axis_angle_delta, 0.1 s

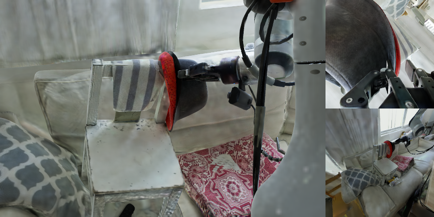R 644 -77 502, 63 71 -33, -38 65 66, 30. Camera -204 349 1153, 71 -30 -63, -39 -92 0

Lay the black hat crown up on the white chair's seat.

position: 0.5 0.4 -0.7; rotation: -0.79 0.55 -0.27 1.8
